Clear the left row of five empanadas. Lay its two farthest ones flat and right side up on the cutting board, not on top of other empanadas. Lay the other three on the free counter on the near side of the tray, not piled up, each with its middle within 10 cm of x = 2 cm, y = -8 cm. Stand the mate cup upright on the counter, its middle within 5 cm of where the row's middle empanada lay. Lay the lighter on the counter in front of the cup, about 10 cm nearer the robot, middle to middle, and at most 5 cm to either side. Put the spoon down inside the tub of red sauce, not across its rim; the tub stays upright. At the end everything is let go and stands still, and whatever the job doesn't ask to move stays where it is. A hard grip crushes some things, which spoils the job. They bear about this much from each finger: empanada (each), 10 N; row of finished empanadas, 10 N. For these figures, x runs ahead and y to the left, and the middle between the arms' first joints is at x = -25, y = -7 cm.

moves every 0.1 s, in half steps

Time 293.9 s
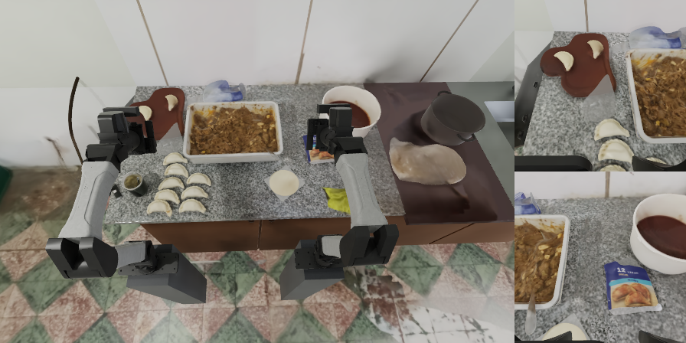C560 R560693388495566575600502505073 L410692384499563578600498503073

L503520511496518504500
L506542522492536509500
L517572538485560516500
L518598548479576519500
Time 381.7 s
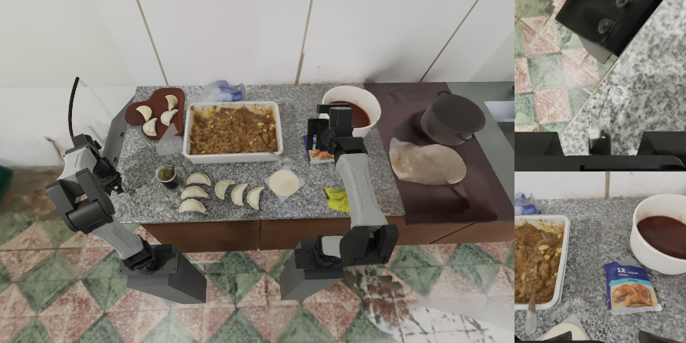C560 R560693388495566575600502505073 L375738365484597519574499567021

L633506458499410501490
L633506455499402501490
L633508449496400502490
L634510448494400503490
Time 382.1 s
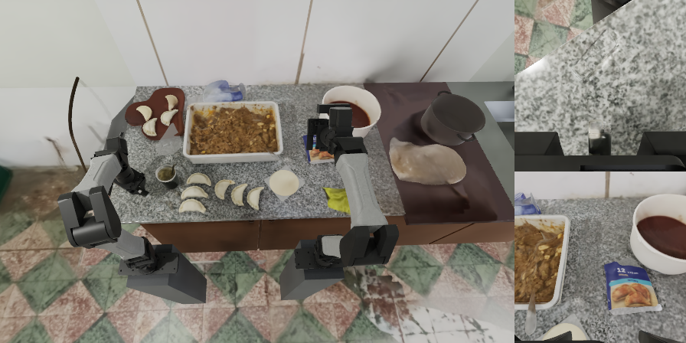C560 R560693388495566575600502505073 L399737360479597512545498590021

L626518448494400503490
L613524447493398504490
L572544455495414506490
L540562466496434507490
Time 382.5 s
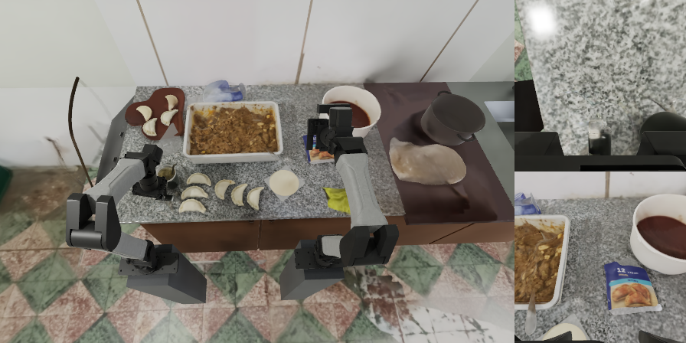C560 R560693388495566575600502505073 L418739354478597502509500600021

L509564478496454507490
L495558490499470507490
L493542502503484506490
L493532504503492506490
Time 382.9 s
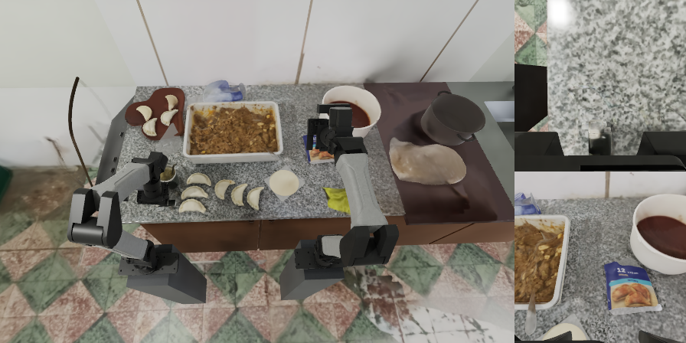C560 R560693388495566575600502505073 L419745352477597497494502600021

L494526503500496506490
L494522497499498504490
L494520495
L494518492497498506490
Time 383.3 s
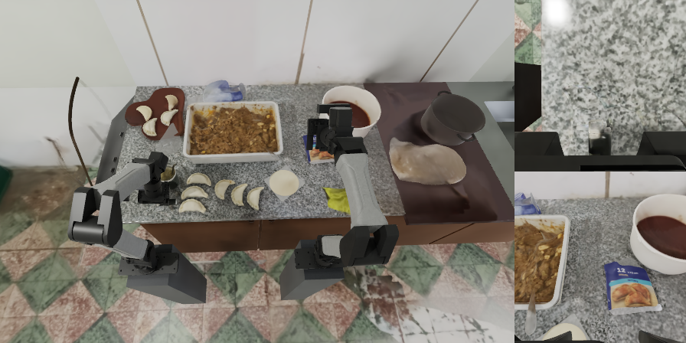C560 R560693388495566575600502505073 L419746354477597499493500600021

L493518490497498506514
L493520490496498504500
L495516490496500504517
L497512497497500503505
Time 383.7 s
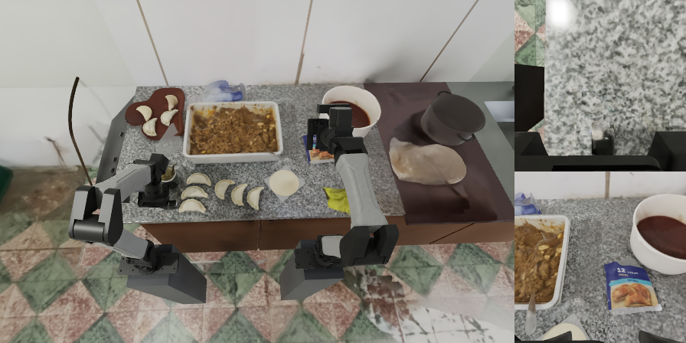C560 R560693388495566575600502505073 L418748352475597497492501600035

L497504500500500503505
hold
hold
hold
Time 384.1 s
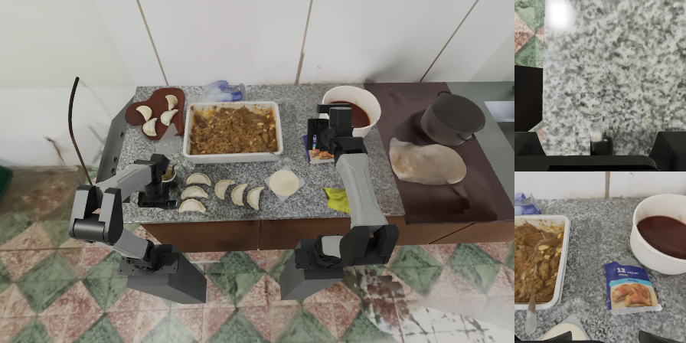C560 R560693388495566575600502505073 L418748353474597497492501600036

hold
R479512496489496498500 L501474499
R460522493477492495500 L501448499
R425542487459484491486 L501418501
R405554479444482489486 L502394507
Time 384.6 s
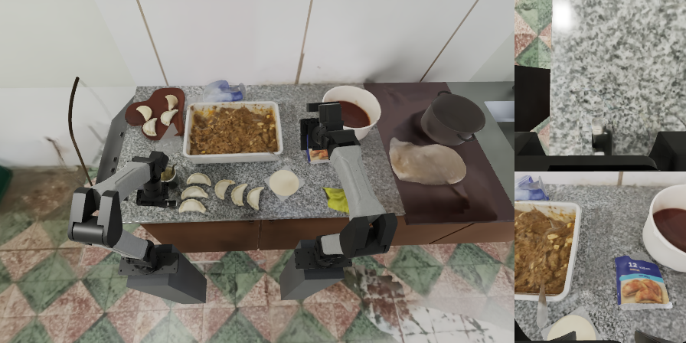C560 R551696389491574567599501512059 L418742353474597497492501600036

R397566469436482486486 L506386503
R400570461430482484500 L508390491
R417564457436486484488 L525398482492500512500
R428554457440488485500 L540402480491500524500
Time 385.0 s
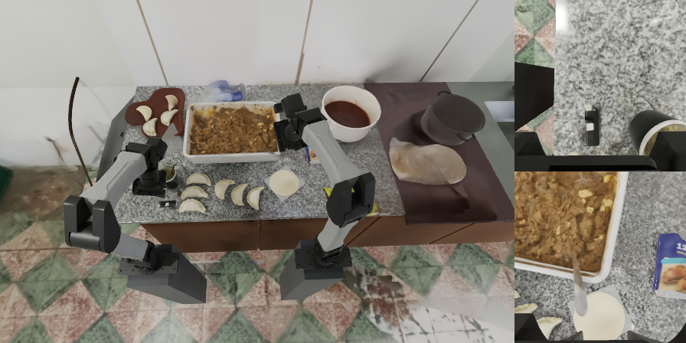C560 R533707387490592539597500526044 L422726356472596501494498600036

R448540459452492487492 L545418482499502524500
R459528464460494490500 L535438483509502520500
R478516471474498492500 L507464481508498515500
R489508476483500495500 L493476487505496510500
